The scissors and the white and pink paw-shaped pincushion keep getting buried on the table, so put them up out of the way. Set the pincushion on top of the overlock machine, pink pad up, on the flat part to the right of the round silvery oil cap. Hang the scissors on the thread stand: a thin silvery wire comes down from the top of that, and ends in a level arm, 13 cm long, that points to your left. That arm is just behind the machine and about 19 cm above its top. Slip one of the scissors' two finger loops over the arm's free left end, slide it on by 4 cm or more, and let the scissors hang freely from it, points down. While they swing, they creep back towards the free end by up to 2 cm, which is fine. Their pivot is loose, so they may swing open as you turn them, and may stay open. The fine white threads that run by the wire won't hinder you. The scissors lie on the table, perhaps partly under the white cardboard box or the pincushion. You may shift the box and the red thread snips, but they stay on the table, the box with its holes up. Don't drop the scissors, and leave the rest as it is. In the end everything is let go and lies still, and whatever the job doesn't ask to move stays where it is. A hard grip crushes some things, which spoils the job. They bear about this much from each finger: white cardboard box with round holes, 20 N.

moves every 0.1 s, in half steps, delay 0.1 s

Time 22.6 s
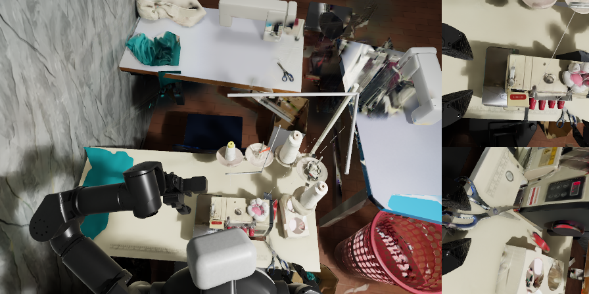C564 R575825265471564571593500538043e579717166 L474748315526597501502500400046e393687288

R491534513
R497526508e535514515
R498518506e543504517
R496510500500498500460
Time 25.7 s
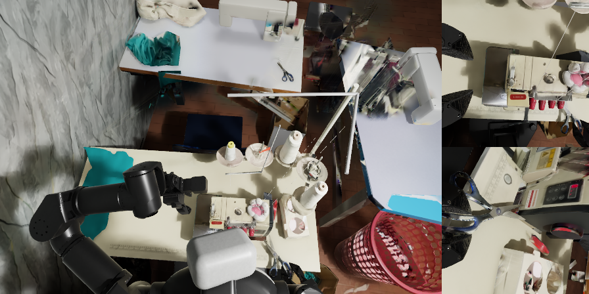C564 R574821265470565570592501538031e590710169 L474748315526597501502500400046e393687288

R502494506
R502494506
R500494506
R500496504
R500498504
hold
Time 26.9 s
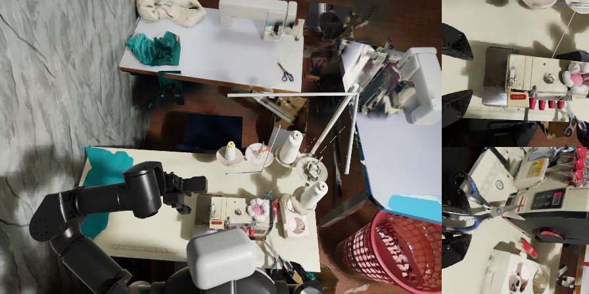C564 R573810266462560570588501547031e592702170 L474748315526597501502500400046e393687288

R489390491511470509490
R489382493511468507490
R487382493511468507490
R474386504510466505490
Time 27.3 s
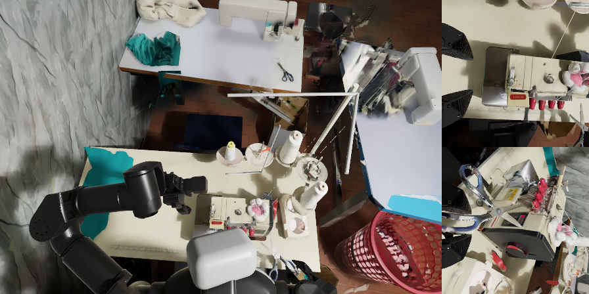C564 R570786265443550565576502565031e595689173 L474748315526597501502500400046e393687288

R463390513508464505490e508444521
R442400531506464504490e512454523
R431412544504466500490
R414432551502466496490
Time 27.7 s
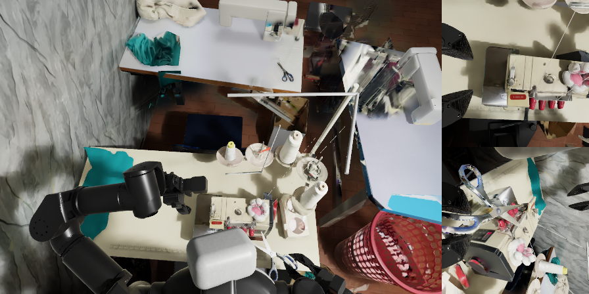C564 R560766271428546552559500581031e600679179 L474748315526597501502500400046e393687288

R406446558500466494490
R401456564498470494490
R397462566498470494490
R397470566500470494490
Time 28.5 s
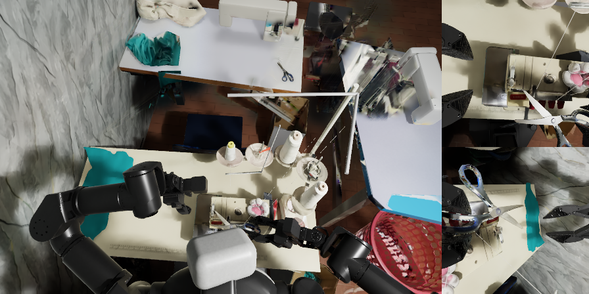C564 R522756299419555522528502596031e631694226 L474748315526597501502500400046e393687288

R409510588502482498490
R408516580500486498490
R401514570502488500490
R410510549502492500490
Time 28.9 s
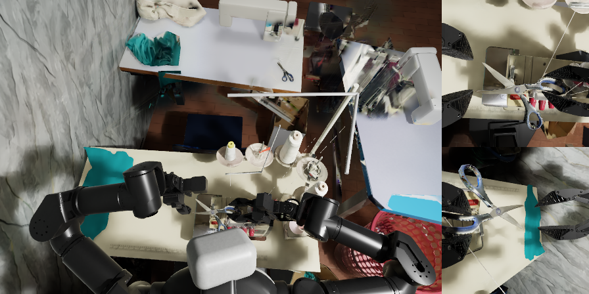C564 R504760314418556514517501598031e630710262 L474748315526597501502500400046e393687288

R422510534500494498490
R445506518
R463502513
R485502507
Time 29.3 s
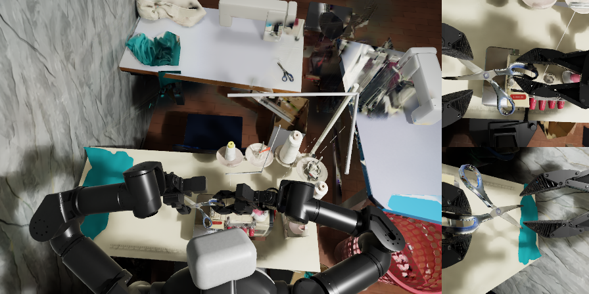C564 R492761319419557512515501599031e622716278 L474748315526597501502500400046e393687288

R494502504
hold
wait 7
L504512502500498502500
L506524504500494506500
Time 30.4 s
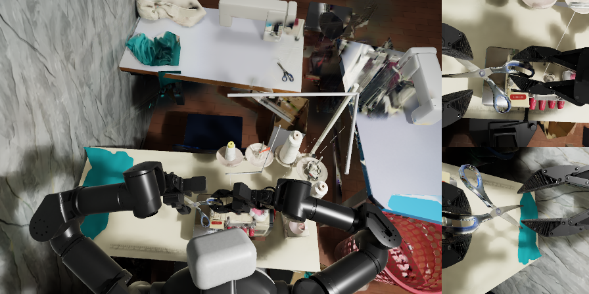C564 R491761320419557512515501599031e621716280 L474749315526597502503501400046e394686289

L514538501499492510500e532480522
L514544505499490512500
L510542505499494508500
L506536502
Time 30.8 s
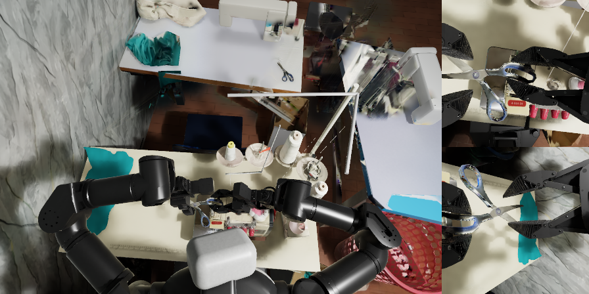C564 R491761320419557512515501599031e621716280 L476756316520598503509501400046e399684292

L504524498e500482494
L504514496e499470488
L496506500500500502495
L496506498500500502495
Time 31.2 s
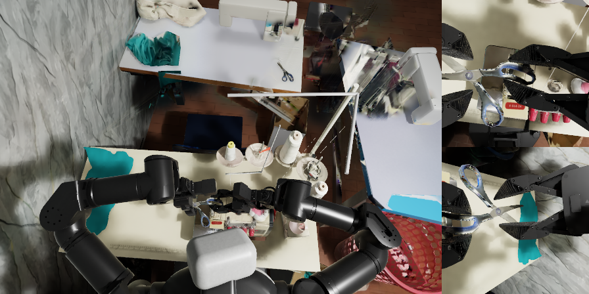C564 R491761320419557512515501599031e621716280 L477759316519598502509501400045e400682292

L500504498500500500460
L500502498500500500460e500484494
L500502498500500500468e500484494
L498502498500500502483
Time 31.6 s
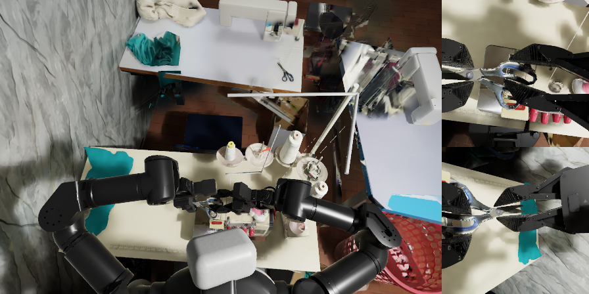C564 R491761320419557512515501599031e621716280 L477760316520598503509501400018e400680291

L498502498500500500483
L498502498500502500483
hold
hold
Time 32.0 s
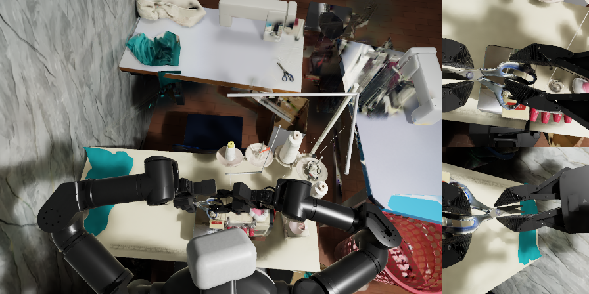C564 R491761320419557511515501599031e621716280 L477760316520598503508501400018e399680291

hold
hold
hold
R502500500500500500514
R502500500500500500508
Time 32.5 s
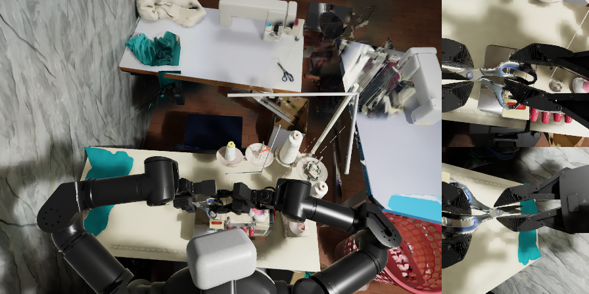C564 R491761319419557511515501599031e621716280 L477760316520598503508501400018e399680291

R500500500500500500507
L504496504
L504496504
L504496502
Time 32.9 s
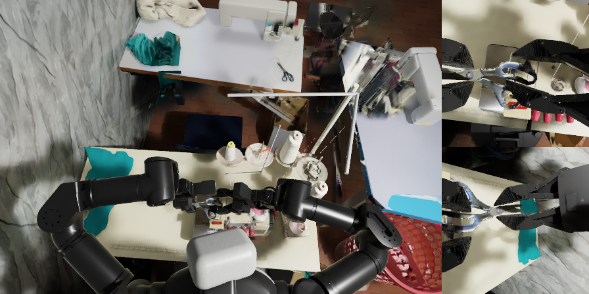C564 R491761320419557512515501599038e621716280 L476760316519598502508501400018e399680291

L504498502
hold
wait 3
R510486499
R518472499
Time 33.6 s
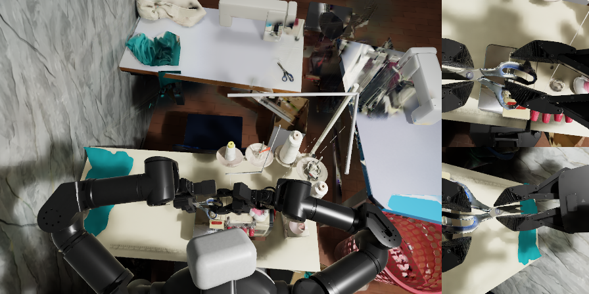C564 R491761319419557511514501599038e622715279 L477760316519598502508501400018e399679291

R536448495
R548432492 Le503468488
R572446468504508504508 L500500504500500494490e488472477
R590468443504512506508 L491500507501500492490
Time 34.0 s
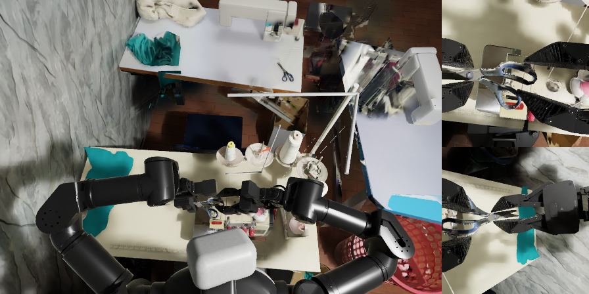C564 R501749316418556513516500599040e627708266 L478760316521598503508501400018e397679289

R602496420500514504514 L495498514502500480490
R602504418502518504510 L501496516502500470490
R604514416500520504511 L500496522503500460490
R604516417498522504507 L500494526504502456490
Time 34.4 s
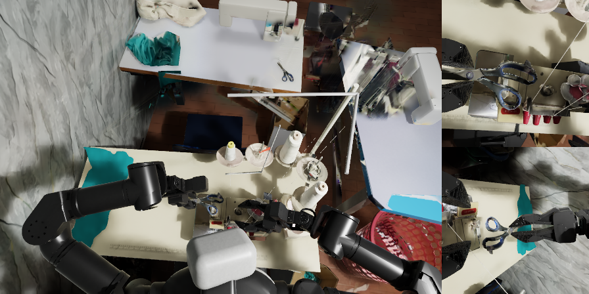C564 R521748301418551523526498597053e630695227 L478758321540591505507503400018e388685280

R608520425498526506506 L498496526502502452490
R611520429499528508500 L500498524502504452490
R611522433497530508500 L500500524502502452490
R612520441499530508500 L502502524502502450490
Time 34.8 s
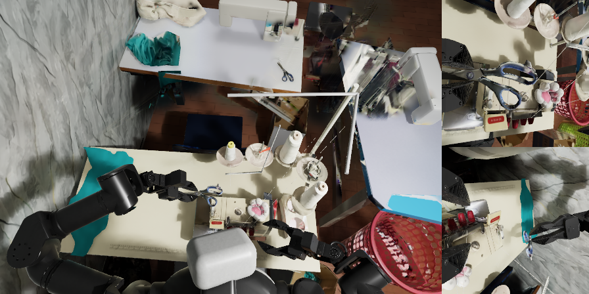C564 R542750286420548537541498591059e612682189 L479756328569572508505505400018e376697266

R598518450498526506500e397494422 L506504524502502450490
R585518457498524506500e421502446 L508508523502502452490
R558508473502516504500 L516508521502502452490
R541508481500512502500 L518512521502502452490
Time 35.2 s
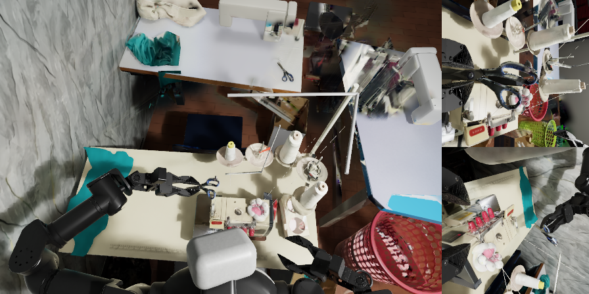C564 R558753277424545548553500585059e595680176 L482754334590543509506508400018e374706262

R519502490 L522512518502504452490
R508502497 L524514518502504452490
Re509484511 L526514518502504454490e534572549
Re511480513 L525516516502504456490e542582549
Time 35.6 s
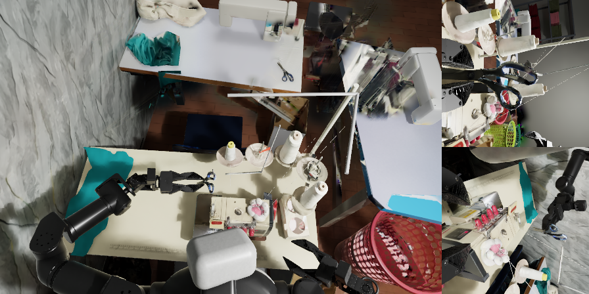C564 R561753277425544550556499583059e593680174 L487755339599510507507509401018e378715269

R502504496 L541504513503502468490
L559504507503502482490
L552494500503504490490
L538494497
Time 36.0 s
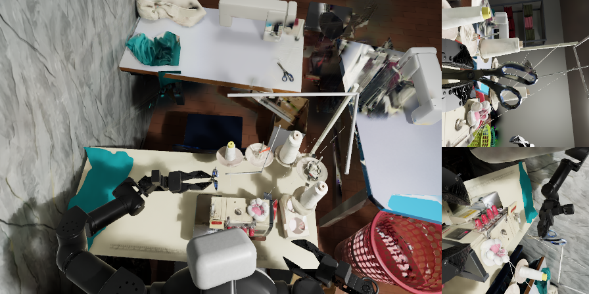C564 R561754276425544550555500583059e594678176 L496756341600494507507509401018e385725276

Re509484511 L516494497
Re509484511 L506494496
L502494496
L502494494
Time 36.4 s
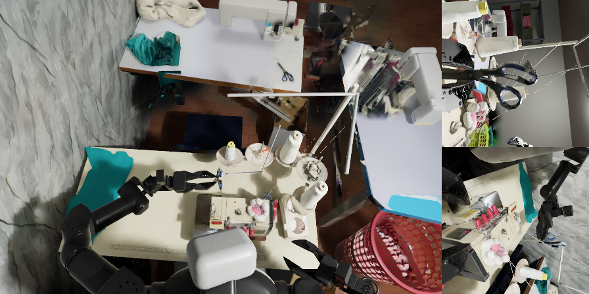C564 R561754276426544550556500583059e595676177 L498756342600493507507509401018e386726278

L502494494
L502494496
L500496496
L500498496
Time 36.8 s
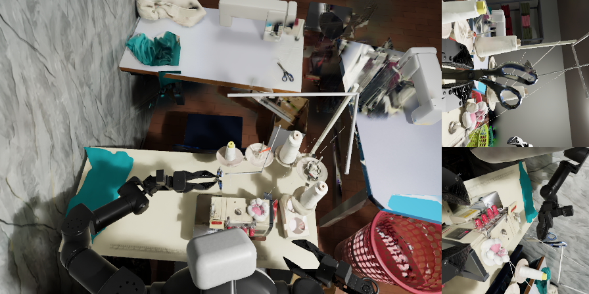C564 R561754276425544550556500583059e595676177 L498755341600493506507510401018e386726278

hold
hold
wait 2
L508500499
L516500501
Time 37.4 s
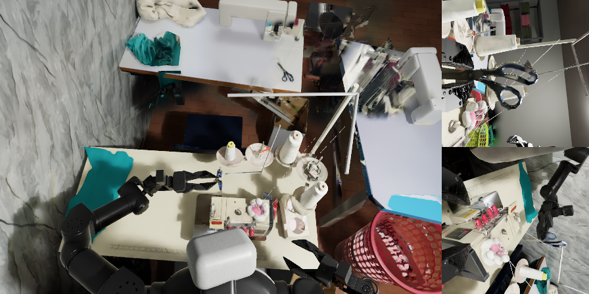C564 R561754276425544550556500583059e595676177 L498755341600493506507510401018e387726278

L522500500
L522498500
L520498500
L520498500
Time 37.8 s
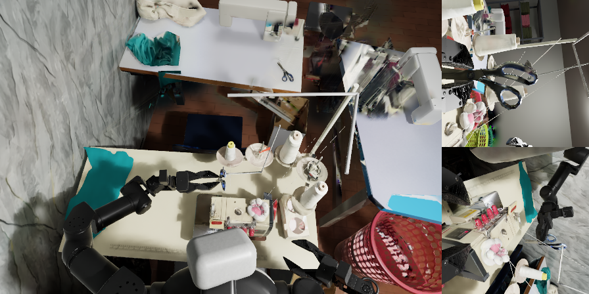C564 R561754276425544550556500583059e595676177 L502755341600493506507510401018e388727280

L522498500
L522498500
L516498499
L508498499
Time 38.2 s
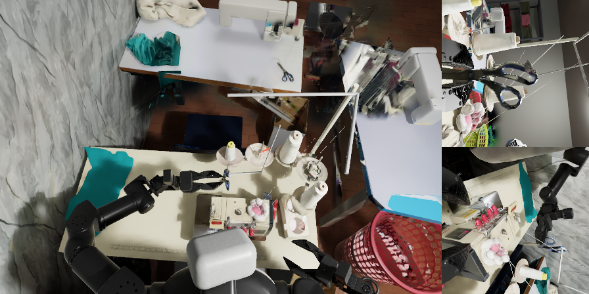C564 R561754276425544550556500583059e595676177 L505755341600493506507510401018e389727281

hold
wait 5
L514500501500500496490
L526500502499500492490
L544504500499500488490
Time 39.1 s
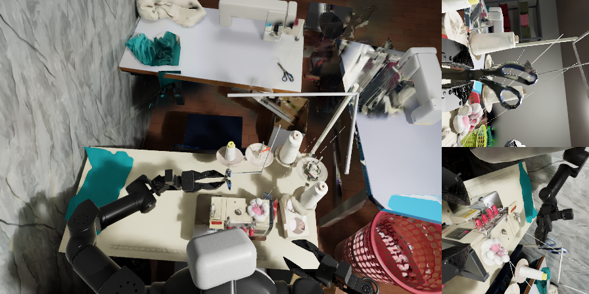C564 R561754276425544550556500583059e595676177 L508754341599490506507510401018e392729283

L552504504501500486490
L558504501501500484490
L556504504499500484490
L546506502499500488490
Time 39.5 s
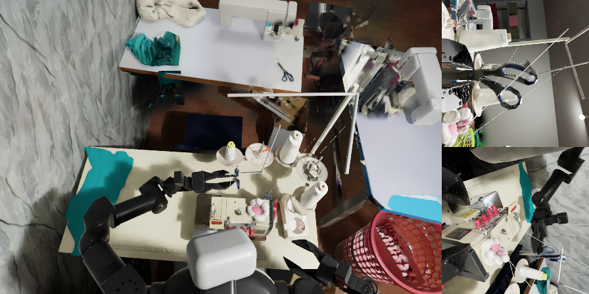C564 R561754276425544550556500583059e595676177 L519754342598480506508509401018e399736287

L534504503499500492490e530534504
L514502503e514522497
hold
hold
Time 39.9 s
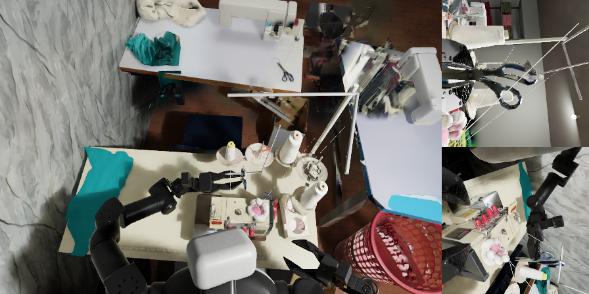C564 R561754276425544550556500583059e595676177 L524754342597476506508509401018e404740288

L498504500
L498504500
hold
hold
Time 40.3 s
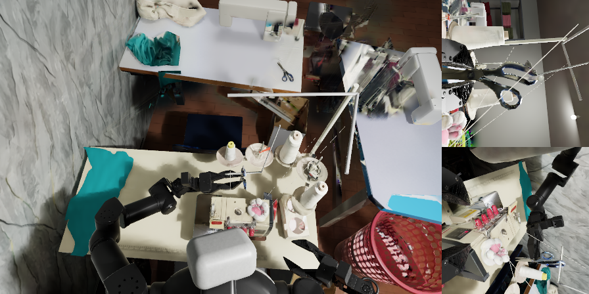C564 R561754276425544550556500583059e595676177 L523755342597476506508509401018e404740288

hold
L500502500500500500523
L500500500500500500523
L500500500500500500520
L500500500500500500509
hold
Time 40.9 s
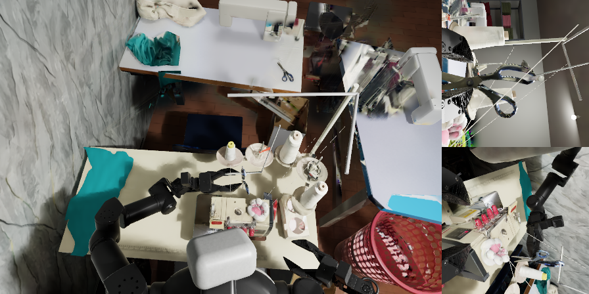C564 R561754276425544550556500583059e595676177 L523755342597476506508509401039e404740288

hold
hold
hold
L484500499500500500511
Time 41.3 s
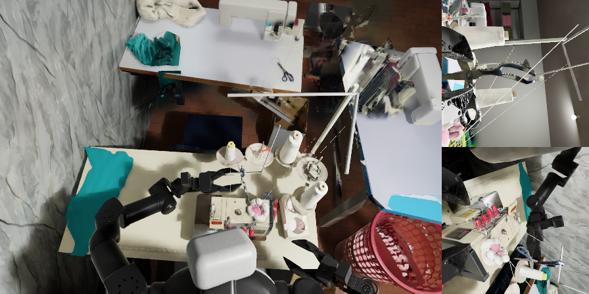C564 R561754276425544550556500583059e595676177 L523755342597476506508509401040e403740287

L468500499500500500511
L438502499500498500522
L417502497500500500516
L394504498498498500520
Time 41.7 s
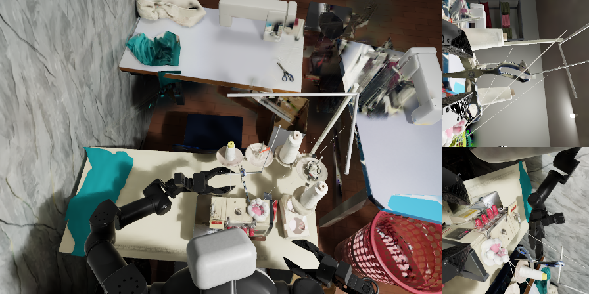C564 R561754276425544550556500583059e595676177 L512754341597476505507510401060e398739283

L382502499498498500513e446492446
L390504499500498502514e454494448
L406500503500496500509
L436498503500498500508
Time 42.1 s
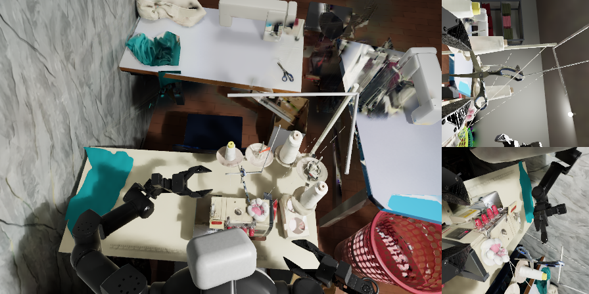C564 R561754276425544550556500583059e595676177 L491755341597476505508509401076e390737276

L456502502500498500505
L478500502
L490502501
hold
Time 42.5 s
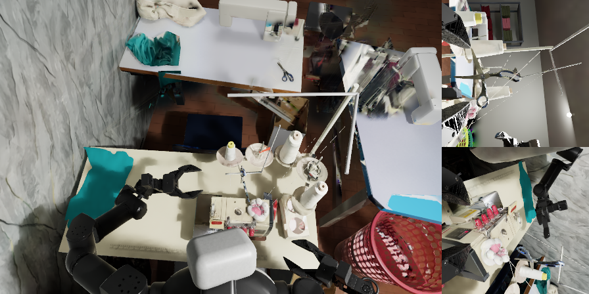C564 R561754276425544550556500583059e595676177 L486755341597476506508509401080e387736273

hold
hold
hold
hold
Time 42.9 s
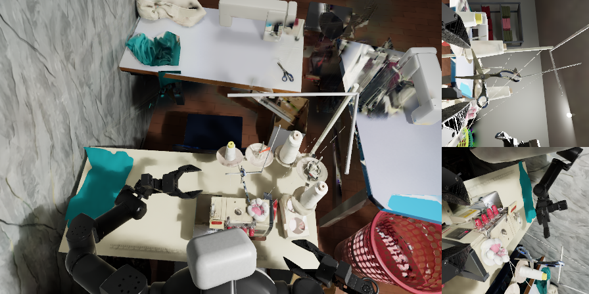C564 R561754276425544550556500583059e595676177 L486755341597476506509509401080e387736273

hold
hold
hold
hold
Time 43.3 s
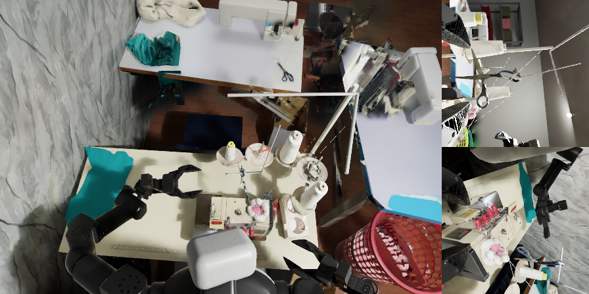C564 R561754276425544550556500583059e595676177 L486755341597476506509509401080e387736273

hold
hold
hold
hold
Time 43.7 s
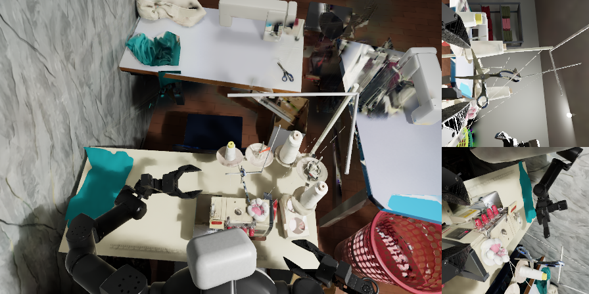C564 R561754276425544550556500583059e595676177 L486755341597476506509509401080e387736273

done
